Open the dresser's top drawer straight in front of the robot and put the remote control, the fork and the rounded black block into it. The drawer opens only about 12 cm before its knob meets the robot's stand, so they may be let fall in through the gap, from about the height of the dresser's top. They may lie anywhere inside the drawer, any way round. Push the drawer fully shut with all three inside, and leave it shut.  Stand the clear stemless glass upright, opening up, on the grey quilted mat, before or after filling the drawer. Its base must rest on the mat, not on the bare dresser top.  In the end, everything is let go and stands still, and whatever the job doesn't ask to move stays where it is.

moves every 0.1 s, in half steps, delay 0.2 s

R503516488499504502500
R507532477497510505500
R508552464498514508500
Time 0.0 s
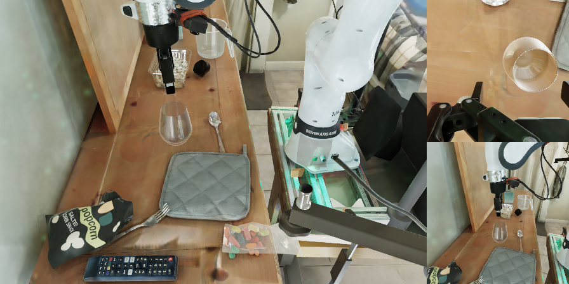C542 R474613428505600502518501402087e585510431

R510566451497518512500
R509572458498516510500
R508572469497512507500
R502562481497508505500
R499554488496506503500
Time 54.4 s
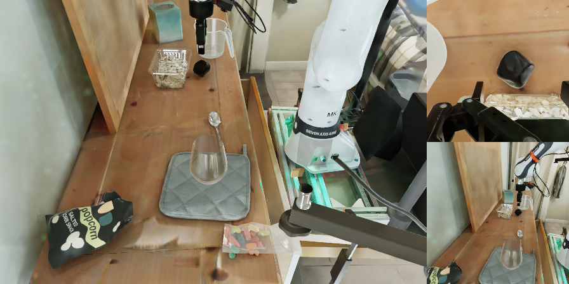C542 R492630513501600500499500400086e573511443

R502498496
R502498496
R502498496
R502498496
R502498496
R502498496
R502498496
R502500496
R502500496
R503502495
R502502496
R502502496
hold
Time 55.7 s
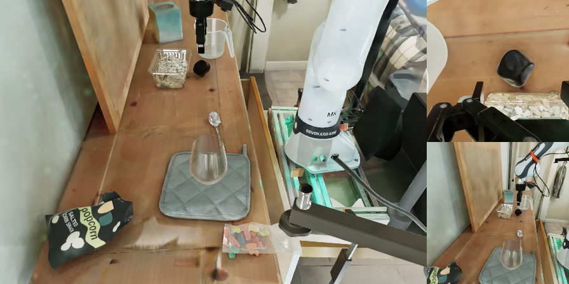C542 R492629513500600500498500400086e574511443

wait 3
R501518498498516513500
R502534496498530523500
R506556496495544533500
R513570495494552537500
R511572496495542529500
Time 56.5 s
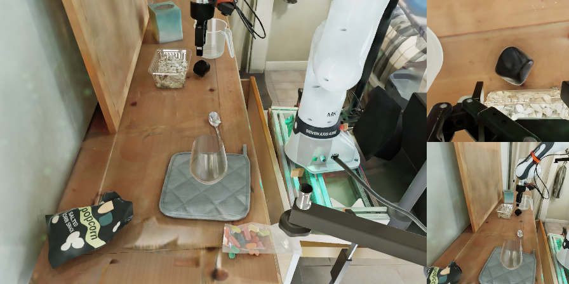C542 R491632512493600500490499401086e574511443

R505570498497530521500
R497560501499516511500
R490556506
R490546511
R490540515504494497500
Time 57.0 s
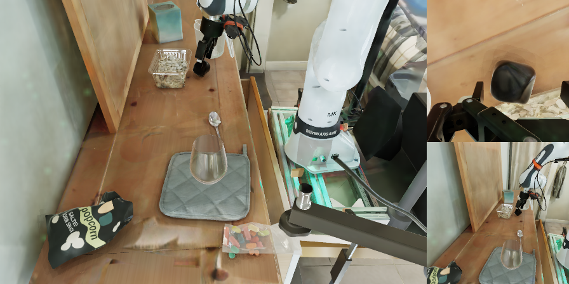C542 R492644510476597500467492406086e574511444

R494528517504494497500
R498518519504494497500
R497510521504494497500
R497504521504494497500
R495504520504494497500
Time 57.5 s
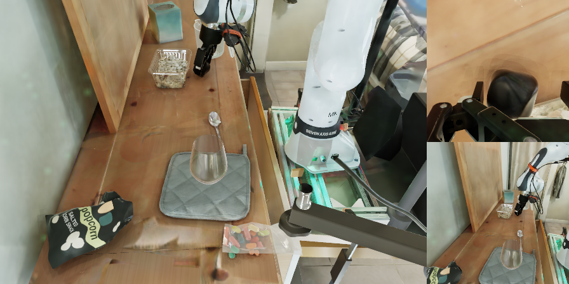C542 R491649509476597500466492406086e568511445

R495504520504494497500
R496504518503496499500
R497504512
R497504505
hold
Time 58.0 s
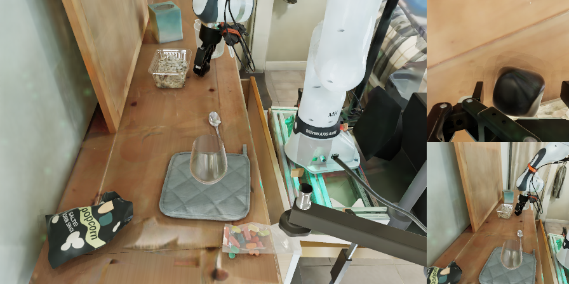C542 R491649511477597501468493406086e567511445

hold
hold
hold
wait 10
R501498498500500500460
R503498499500500500460
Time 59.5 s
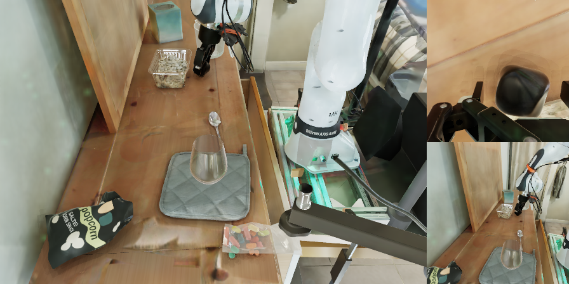C542 R490650512477597501468493406086e565512445

R504500497500500500460
R504500497500500500460
R504500497500500500460
R504500497501500498460
R509480500501500498460
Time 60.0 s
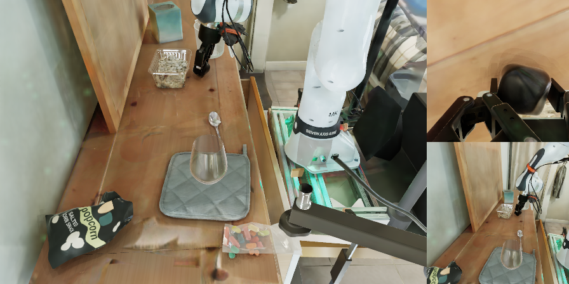C542 R490649512477597501468493406057e566512445

R515462501501500498460
R527430491495496497490
R537404478486492496490
R549406444468474487490
R556416418454456480490
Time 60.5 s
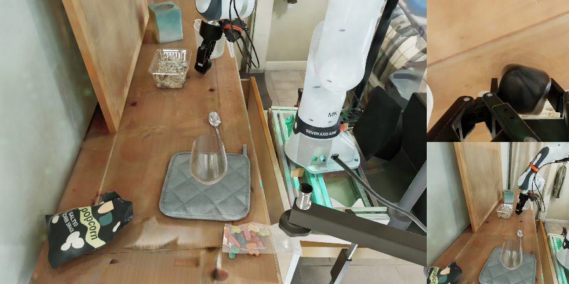C542 R492645512478598501471494405056e571511445

R575444421447444481490
R594470436445436485490
R615500482455448501490
R624518519466460515490
R625528544475472524490
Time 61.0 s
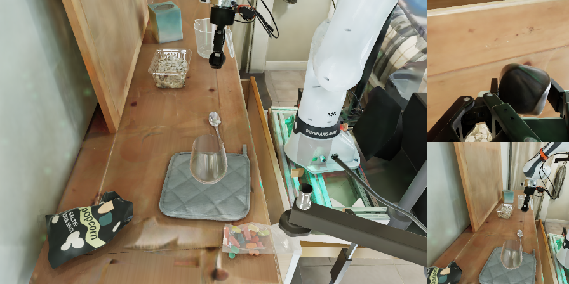C542 R507634498490594469497468405056e585511443

R625530553478478527490
R607544546483484532490
R586558543488486534490
R555574533494490532490
R535588525497492530490
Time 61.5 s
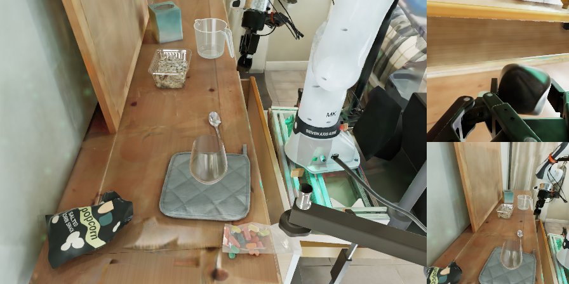C542 R530640503479586453521457412056e584512447

R520594518500494522490
R515596516503494517490
R507586514502494510490
R494574513499496506490
R485558513
